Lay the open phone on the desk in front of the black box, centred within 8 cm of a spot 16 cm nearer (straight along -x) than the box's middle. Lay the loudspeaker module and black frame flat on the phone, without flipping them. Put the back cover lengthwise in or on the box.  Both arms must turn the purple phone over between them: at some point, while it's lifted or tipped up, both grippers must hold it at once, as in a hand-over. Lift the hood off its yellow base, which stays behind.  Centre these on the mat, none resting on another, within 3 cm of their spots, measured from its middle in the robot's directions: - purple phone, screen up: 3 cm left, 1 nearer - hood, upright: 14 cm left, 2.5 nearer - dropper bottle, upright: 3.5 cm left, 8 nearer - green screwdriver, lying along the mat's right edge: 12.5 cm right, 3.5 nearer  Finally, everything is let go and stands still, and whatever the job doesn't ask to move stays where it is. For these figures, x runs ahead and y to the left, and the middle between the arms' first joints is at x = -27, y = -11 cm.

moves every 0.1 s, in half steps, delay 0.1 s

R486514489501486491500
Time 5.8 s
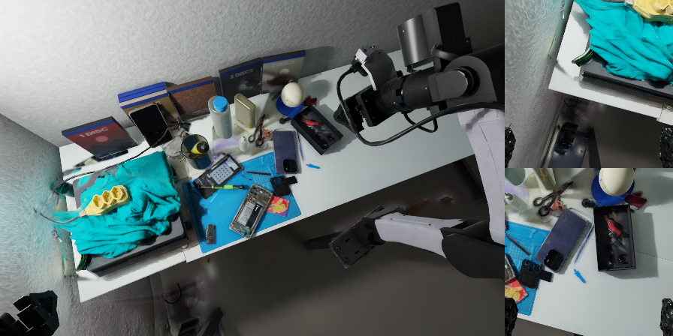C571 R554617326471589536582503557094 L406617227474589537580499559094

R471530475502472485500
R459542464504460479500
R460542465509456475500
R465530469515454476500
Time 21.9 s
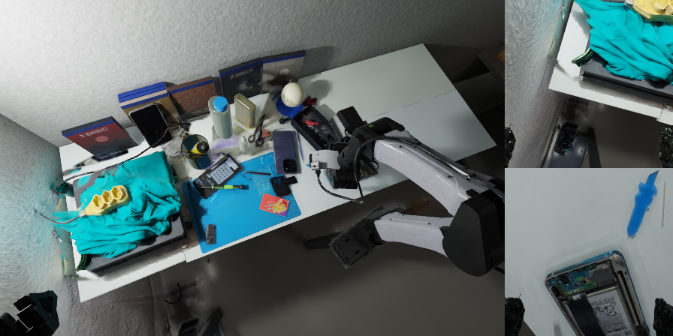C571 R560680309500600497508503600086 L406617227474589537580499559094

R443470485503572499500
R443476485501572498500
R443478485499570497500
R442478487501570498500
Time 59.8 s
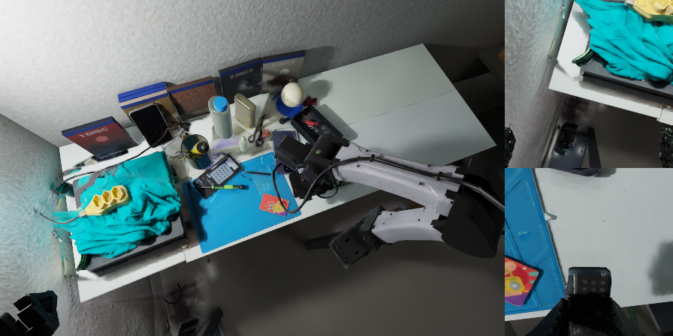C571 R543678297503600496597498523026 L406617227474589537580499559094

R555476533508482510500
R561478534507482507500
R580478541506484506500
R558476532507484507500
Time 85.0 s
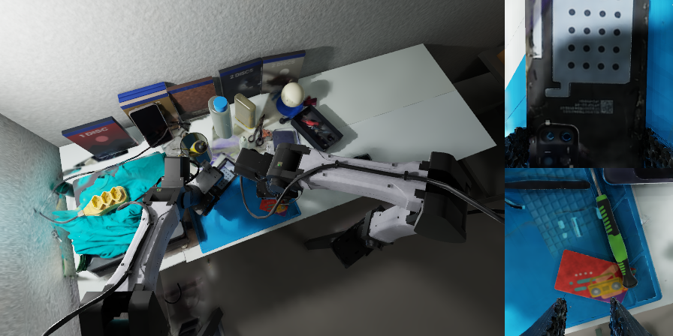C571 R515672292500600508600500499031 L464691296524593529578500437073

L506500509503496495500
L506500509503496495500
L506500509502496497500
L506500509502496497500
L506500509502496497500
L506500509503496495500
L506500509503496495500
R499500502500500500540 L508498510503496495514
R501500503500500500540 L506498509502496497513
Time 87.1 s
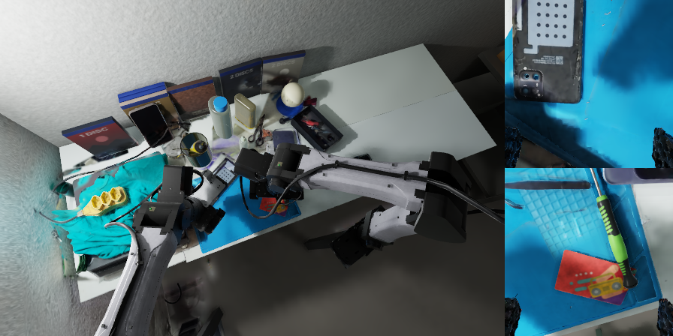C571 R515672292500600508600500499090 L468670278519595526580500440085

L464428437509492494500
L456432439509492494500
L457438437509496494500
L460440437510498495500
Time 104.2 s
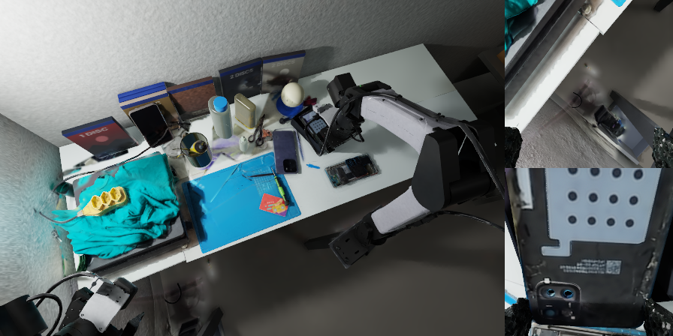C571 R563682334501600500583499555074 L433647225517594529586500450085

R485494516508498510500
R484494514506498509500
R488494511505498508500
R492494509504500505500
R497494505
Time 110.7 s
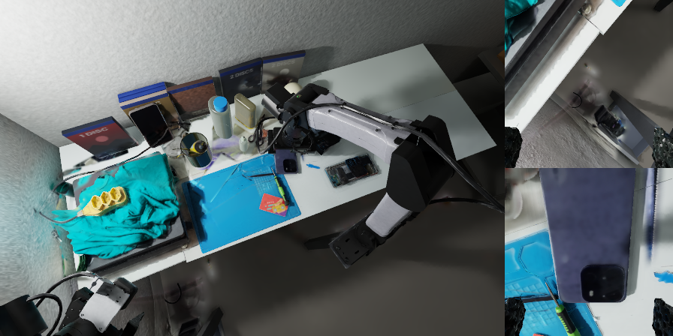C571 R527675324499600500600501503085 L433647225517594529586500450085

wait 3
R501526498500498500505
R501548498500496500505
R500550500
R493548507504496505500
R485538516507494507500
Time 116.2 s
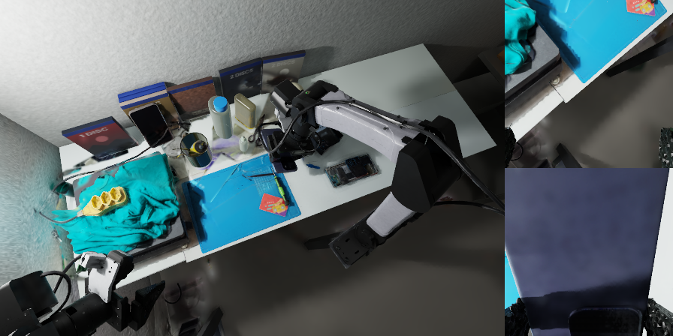C571 R520670315472593477591534524074 L446643242549574546587462467094

R448418429481474564490 L541482559511488453500
R451428424480474565490 L542486557509488452500
R448430425483476568490 L542488557508490450500
R440426431487476572490 L542488557508490450500
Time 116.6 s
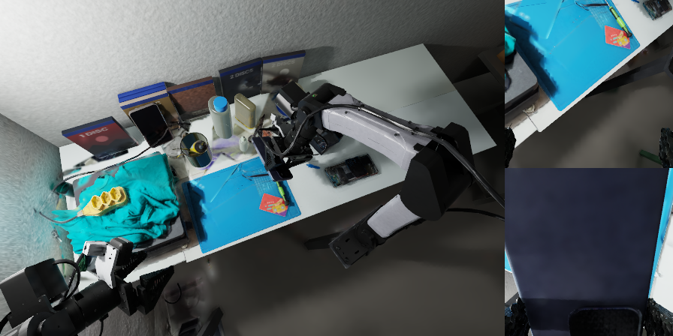C571 R517668306459584465582551527074 L451642248558564550581449471094

R432422436491478577490 L542488557508492450500
R426418437494478581490 L543488556507492452500
R429416436494478581490 L540486556507494452500
R430414439494480584490 L540486556507494452500
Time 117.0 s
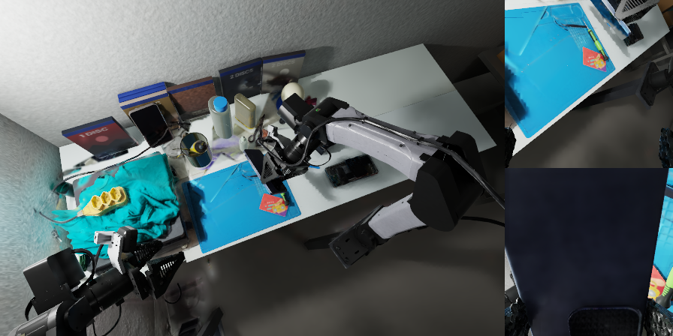C571 R511666295443569455564571529074 L458642255568549554568431475094

R429410441496480585490 L540486556509496452500
R430408442497482588490 L542488553509498452500
R430402442497484588490 L541484552508500453500
R434398444495486589490 L541482552510500454500
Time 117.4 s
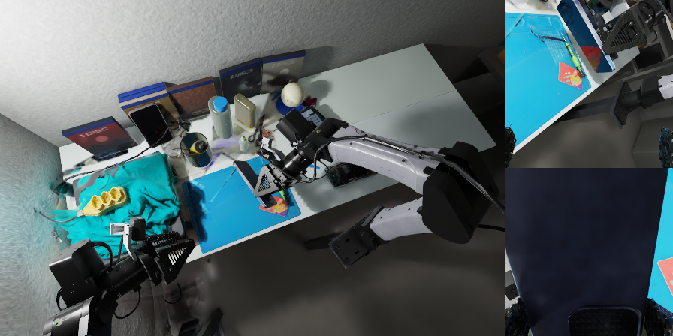C571 R505665287432554450545584529074 L463644260575535557555419478094

R433392446495486589490 L539480551512502455500
R446394466500488575490 L528478539511502467500
R450388471502486575490 L524472537514504471500
R454386471505486574490 L524470534516504475500
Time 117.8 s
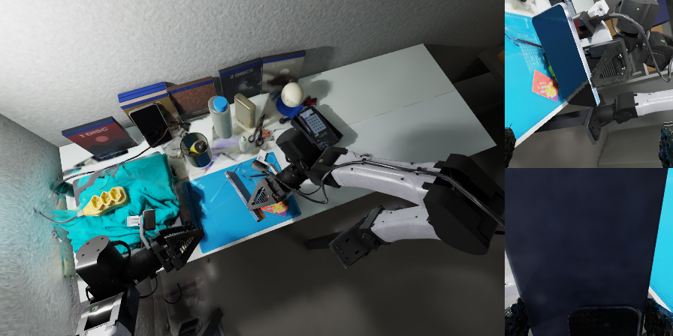C571 R498664280421533449524594525074 L468645266579520558538410480094

R461392464506484573490 L528480527513504475500
R472398470506484561490 L522482518512504481500
R477404476508486555490 L516478515512504484500
R483414478508486550490 L515476514515504488500
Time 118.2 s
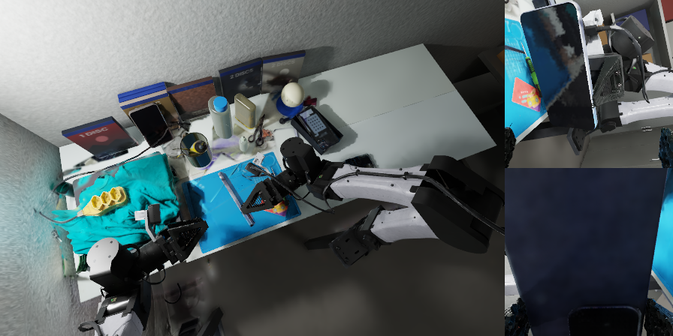C571 R494659277417520449509597524074 L471645269580512558529407479094

R487426473511486547490 L519486512512504489500
R489432472510486544490 L518490509510504488500
R491430473513488544490 L515490510509504489500
R492430476513490544490 L515490510509502489500
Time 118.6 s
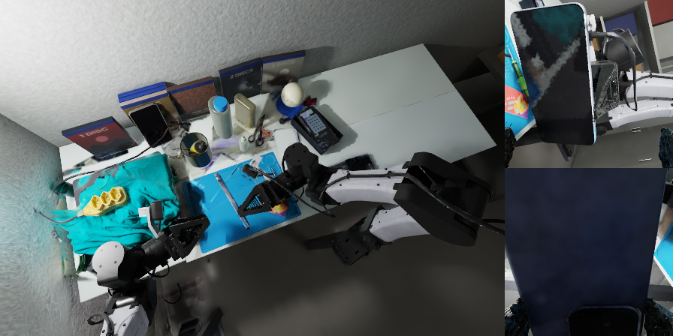C571 R491657274416511447499598522074 L473645270582506558522405479094

R492434479514492542490 L514490509511502490500
R497438486513494536490 L511490505510502495500
R499442490513494532490 L507490504509500496500
R500444496514496530490 L503490502510500499500
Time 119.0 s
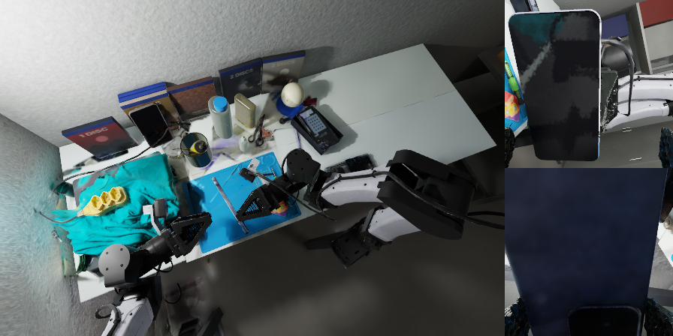C571 R490655272417505445492597522074 L474644271582502557518404477094

R500450496513496527490 L503494502509500501500
R503454495513496525490 L503498502506500502500
R503456495511496524490 L503500502
R503458495512496522490
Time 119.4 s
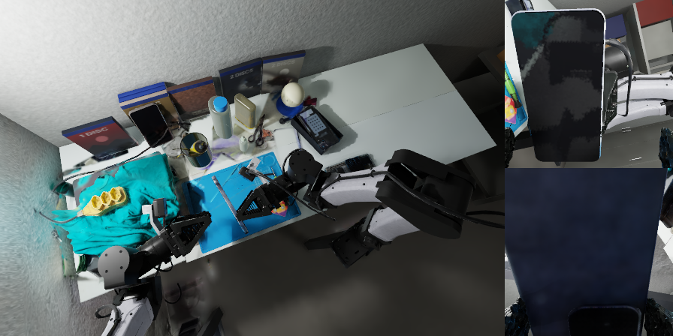C571 R490653272417503445489597523074 L475644271583501556518405476094

R503464495510496518490
R503472495508496514490
R503478495507496511490
R502482497505498508490
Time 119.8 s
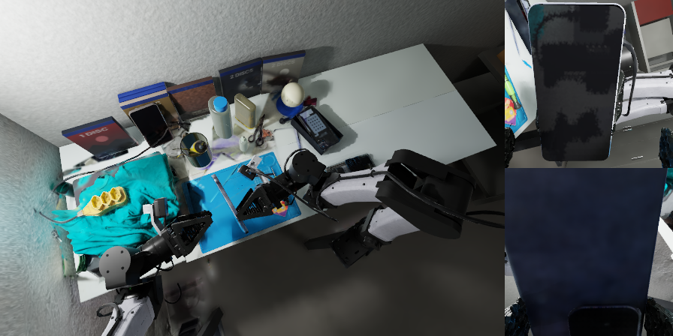C571 R490650272417500445483595526074 L475643271583500556518405474094

R502488497
R501492498
R501494498
hold
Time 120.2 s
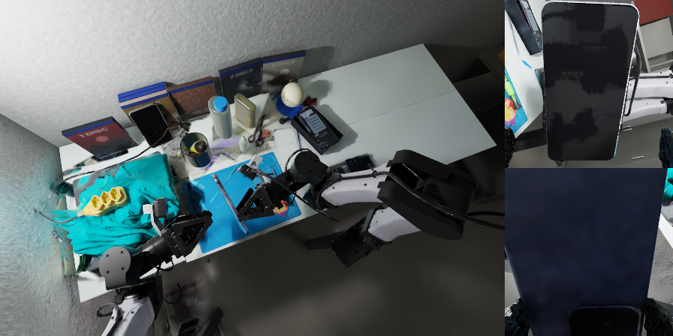C571 R490649272417499444481594527074 L475643271583500556518405474094

hold
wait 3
L519500512502500501500
L534500521505500503500
L538498526507500504500
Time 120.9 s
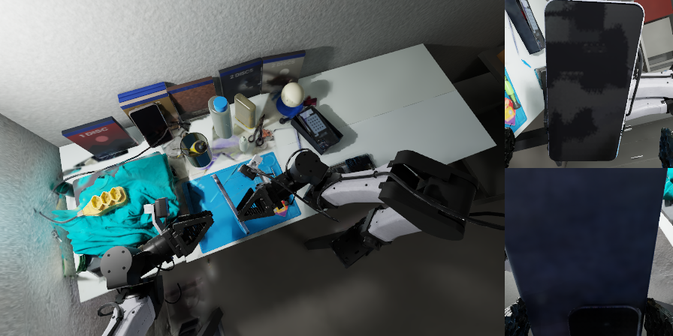C571 R490649271417499444481594527074 L479645271584501554518405475094

L529492533510496504500
L517482537513494506500
L513478536513494506500
L509478531514494504500
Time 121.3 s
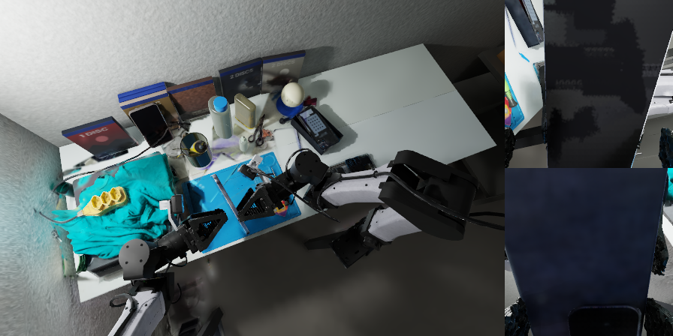C571 R490649271417499444481594527074 L484645274584502554519405474094

L506482528511494505500
L507486526510494504500
L506480525510496504500
L506480525510496504500
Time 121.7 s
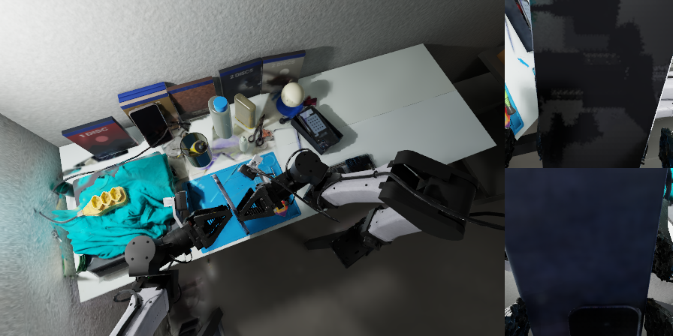C571 R490649271417499444481594527074 L486646275584502555519406473094

L506482528508496503500
L506486525506496502500
L502488523506496502500
L498486518506496502500
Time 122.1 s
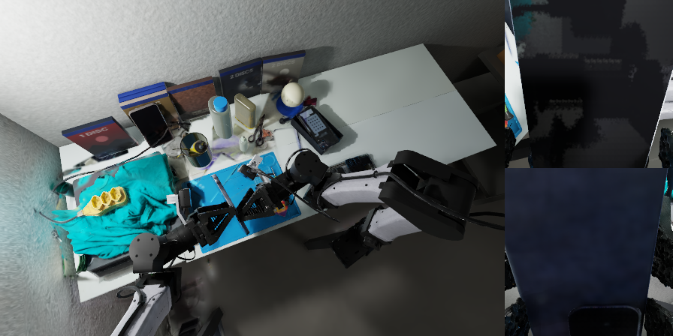C571 R490649271417499444481595527074 L487646277584502555520406473094

L495482516508496503500
L495482516508498503500
L496482514508498503500
L497484512506498502500
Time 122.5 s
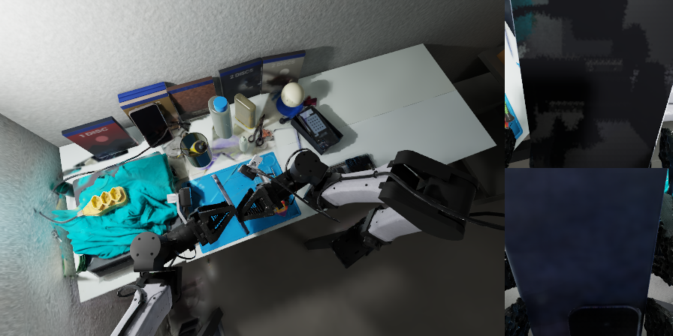C571 R490649271417499444481595527074 L487644278583501555520406471094

L497494508
L498498503
hold
hold
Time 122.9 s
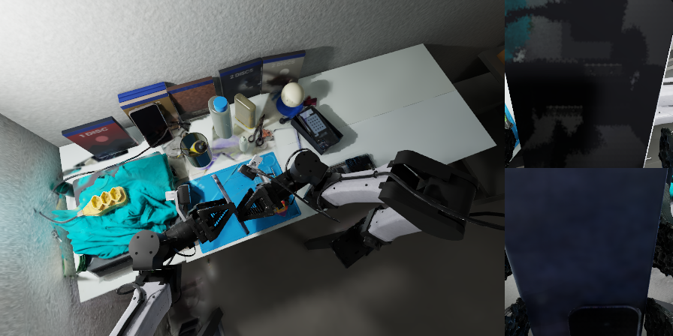C571 R490649271417499444481595527074 L487644279583501556521407470094

hold
L500498500500500500460
L500498500500500500460
L500498500500500500460
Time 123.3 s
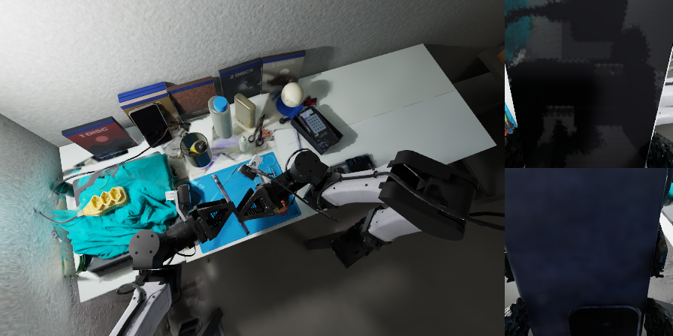C571 R490649271417499444481595527074 L487644279583501556521407471073

L500498500500500500460
L500498500500500500460
L500498500500500500460
hold
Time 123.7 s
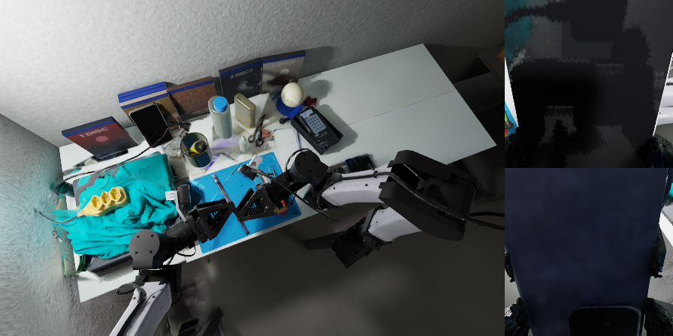C571 R490649271417499444481595527074 L487644279583501556521407471073

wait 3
R500500500500500500520
R500500500500500500520
R500500500500500500518
L500492500
